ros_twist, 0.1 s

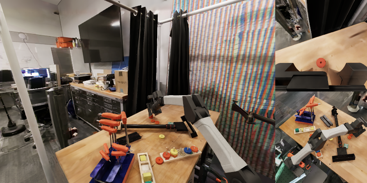R 595 -245 36, 71 -29 -64, -38 -93 -1, 56. Camera 62 454 470, 69 -68 -24, -71 -71 -2

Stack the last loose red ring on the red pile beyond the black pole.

twist: {linear: {x: -0.136, y: 0.009, z: 0.048}, angular: {x: -0.03, y: -0.01, z: 0.50}}
gripper: {position: 0.056}
